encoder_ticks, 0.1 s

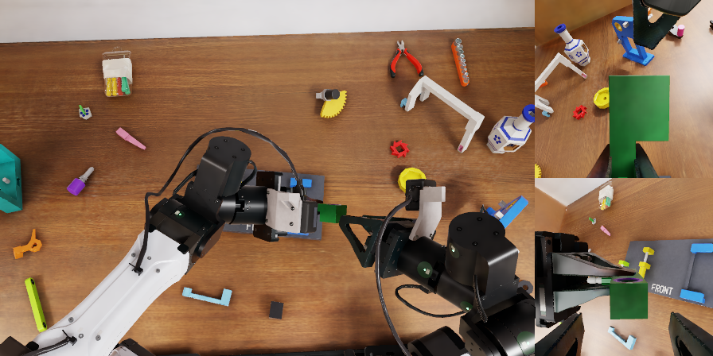R joints 22 36 47 -42 -20 38, 201 -109 279, 62 61 -49, 19 -72 -67, 54. L joints -34 78 53 -11 46 52, 243 -53 232, 7 -91 -41, -93 9 -36, 12. Camera 33 35 906, 36 -2 -93, -4 -100 1
2293,2455,2577,1572,1819,2476,54,1665,2936,2656,1920,2570,2639,12

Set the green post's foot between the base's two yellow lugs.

2303,2462,2567,1579,1823,2488,54,1665,2936,2656,1920,2570,2639,0
